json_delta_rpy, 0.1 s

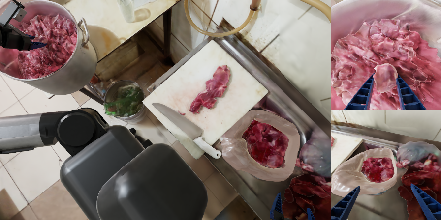R 342 -415 169, 76 29 -58, 38 -93 2, 101. L 21 650 186, 49 13 -86, 26 -97 0, 40. Camera 144 30 830, 12 14 -98, 76 -65 0

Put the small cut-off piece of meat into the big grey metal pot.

{"left": {"position": {"x": -0.3, "y": 0.2, "z": -1.8}, "grip": 0.00}}
